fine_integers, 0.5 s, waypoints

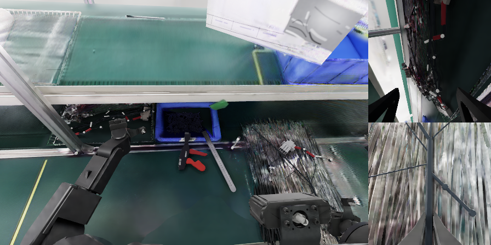R 137 -457 85, 64 -4 -77, -4 -100 1, 9. L 532 380 156, 82 28 -50, -50 -8 -86, 71. Camera 69 159 814, 59 -9 -80, -8 -100 6
13728,-45706,8475,29315,-547,10570,884,53198,37966,15612,-17117,13424,-6844,7057

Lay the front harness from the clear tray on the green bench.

13816,-45688,9804,29285,-541,10597,3488,56702,39240,13422,-17075,13390,-6753,6382
